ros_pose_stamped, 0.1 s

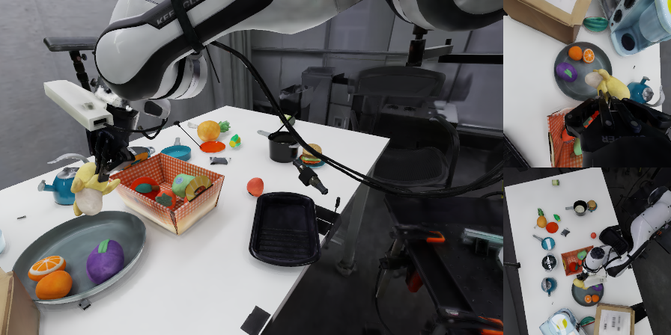R 865 -38 176, 41 14 -90, 83 -46 31, 9. Camera 487 398 459, 12 -86 -49, -99 -13 -2
pose: {position: {x: 0.8646, y: -0.0384, z: 0.1757}, orientation: {x: 0.825, y: 0.519, z: 0.217, w: 0.051}}
gripper: {position: 0.0089}

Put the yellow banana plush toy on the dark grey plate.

pose: {position: {x: 0.8808, y: -0.0211, z: 0.1397}, orientation: {x: 0.855, y: 0.439, z: 0.270, w: 0.044}}
gripper: {position: 0.0003}
